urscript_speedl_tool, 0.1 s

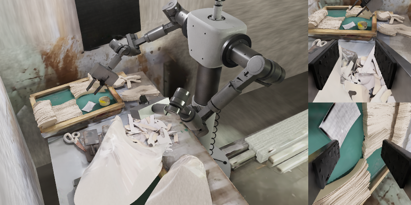R -392 1004 1460, -64 71 -30, -64 -71 -31, 52. L -86 839 1090, -52 47 71, 81 0 59, 44. Camera 1126, 0 60 80, 100 0 0

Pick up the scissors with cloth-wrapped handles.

speedl(in_tool([0.062, 0.183, -0.116, -0.05, -0.03, 0.01]), a=5) # right
rq_move(76) # right
speedl(in_tool([0.000, 0.000, 0.000, 0.00, 0.00, 0.00]), a=5) # left
rq_move(137) # left
